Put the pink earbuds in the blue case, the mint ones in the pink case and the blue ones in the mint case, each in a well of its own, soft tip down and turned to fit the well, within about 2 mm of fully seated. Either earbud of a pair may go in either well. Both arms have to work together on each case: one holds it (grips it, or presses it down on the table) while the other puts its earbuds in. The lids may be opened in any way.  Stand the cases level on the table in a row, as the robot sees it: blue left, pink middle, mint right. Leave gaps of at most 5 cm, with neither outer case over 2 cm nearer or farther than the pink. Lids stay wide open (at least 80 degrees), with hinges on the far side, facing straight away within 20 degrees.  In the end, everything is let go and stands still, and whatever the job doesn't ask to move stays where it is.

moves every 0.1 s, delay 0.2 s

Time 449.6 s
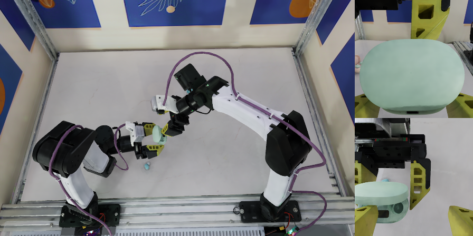C559 R481695362429569488482499598067 L485706354598501517517499402058

R494498496498501496500
R493496496498502496500
R493491497499502496500
R494488496499501497500
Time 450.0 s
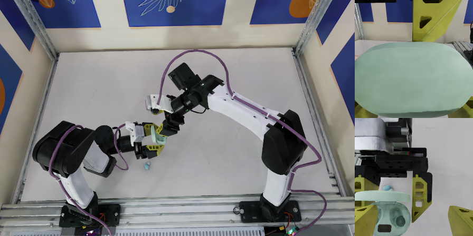C559 R478693361430570487482500598067 L485706354598501517517499402058

R494488496
R494489496
R495493495
R498497497
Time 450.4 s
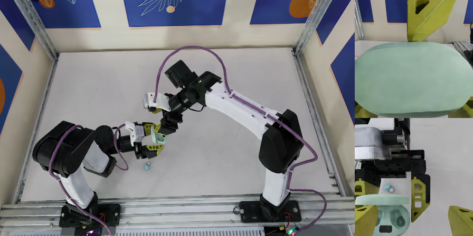C559 R477691361431572488483501599067 L485706354598501517517500401058

R499498499
R499498498
R500500498
R501501498
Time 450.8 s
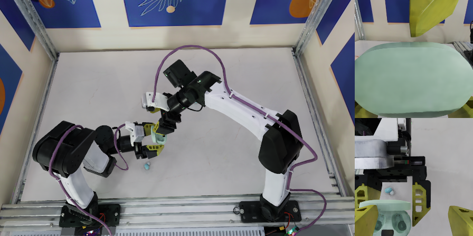C559 R476690361431571488483501599067 L485706354598501517517500401058

R501501498
R501501498
hold
hold
hold
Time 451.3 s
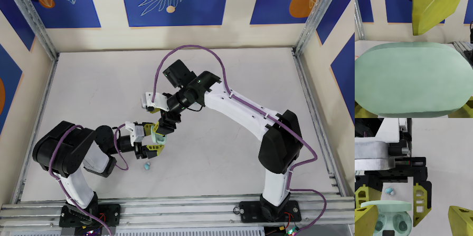C559 R476690361431572487483501599067 L485706354598501517517500401058

hold
R514496503500500499470
R528492506500501499470
R531491507500501500485
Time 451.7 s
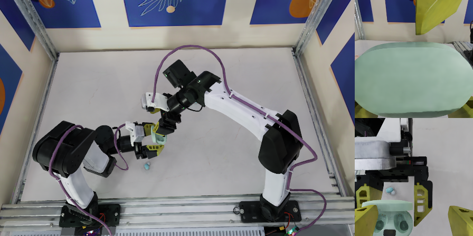C559 R477691360432572487483502599052 L485706354598501517517499402058

R537494515499506498500
R541496517498509497500
R537498514497509496500
R539504515495512494500
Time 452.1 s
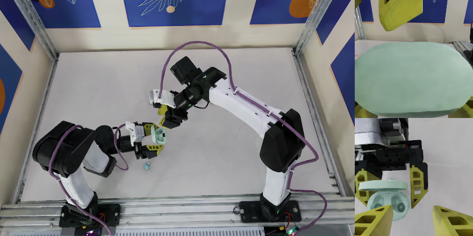C559 R485691365433573487489507599038 L485706354598501517517499402058

R540509515493514492500
R534509512495513493500
R538513513493516491500
R541517514492518490500
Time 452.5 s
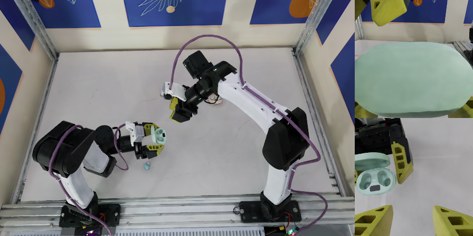C559 R494693371435576491501513599038 L485706354598501517517499402058

R537514512493515491500
R541515513493517490500
R543517512491518489500
R537517508492516490500
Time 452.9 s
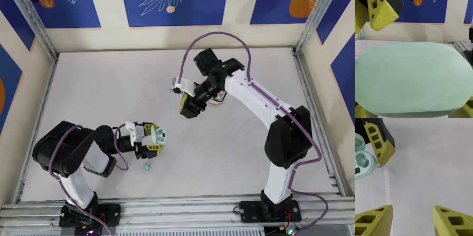C559 R502696376438579494516519597038 L485706354598501517517499402058

R542519509491518489500
R545522508489519489500
R539519505491515490500
R543520506490517489500
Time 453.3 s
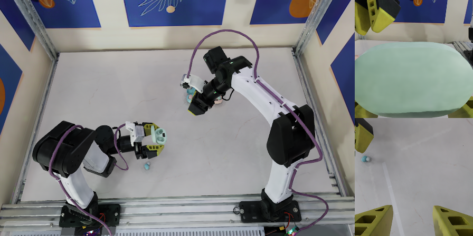C559 R511699380443582498532525591038 L485706354598501517517499402058

R545523504488518489500
R539522501489515490500
R544524500488517489500
R546526499486519488500
